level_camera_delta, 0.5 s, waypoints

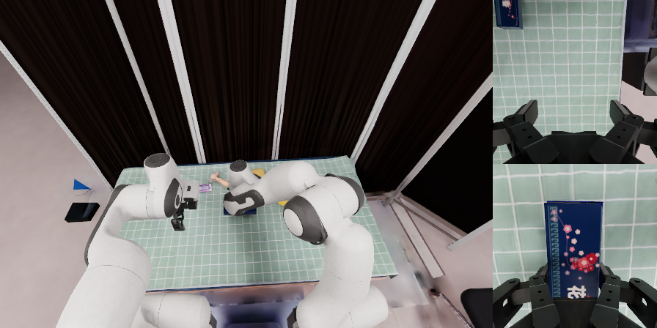R -46 1049 603, -1 100 0, 1 0 -100, 50. L -250 823 433, 1 100 -2, 3 -2 -100, 85. Camera 1125, -1 76 65, 100 2 0

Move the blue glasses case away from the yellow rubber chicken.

R460517511499489499460
